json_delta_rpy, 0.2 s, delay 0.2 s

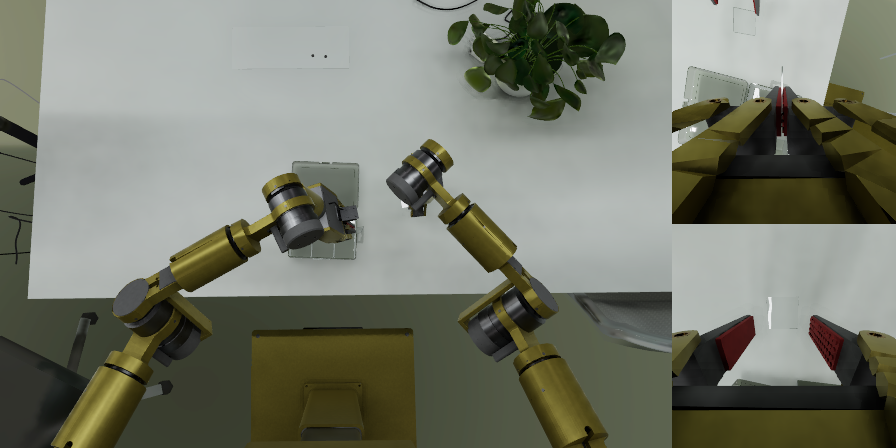R 580 -192 58, 1 -1 -100, -100 -10 -1, 60. L 484 -42 152, -6 -32 -95, -97 -19 13, 1. Camera 323 -14 1356, 14 0 -99, -1 -100 0

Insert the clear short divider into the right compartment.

{"right": {"position": {"x": 0.9, "y": 1.4, "z": 1.8}, "rotation": {"roll": 0.1, "pitch": -0.1, "yaw": 0.1}, "grip": 0.73}, "left": {"position": {"x": -1.9, "y": 3.5, "z": -18.2}, "rotation": {"roll": 0.7, "pitch": -1.2, "yaw": -2.7}, "grip": 0.00}}
